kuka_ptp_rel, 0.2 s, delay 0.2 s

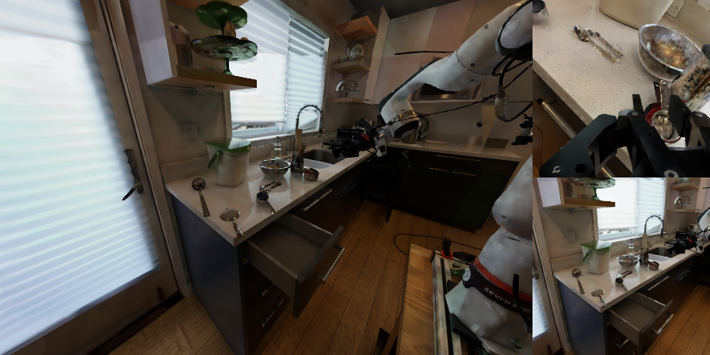R joints -30 2 -17 -127 77 114 35, 531 -275 181, 77 46 -44, 61 -73 31, 32. Camera 234 582 377, 62 -69 -37, -74 -67 1

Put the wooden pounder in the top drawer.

PTP_REL {A1 0.79, A2 3.48, A3 1.67, A4 4.27, A5 6.46, A6 2.90, A7 9.96}
GRIP(32.0)
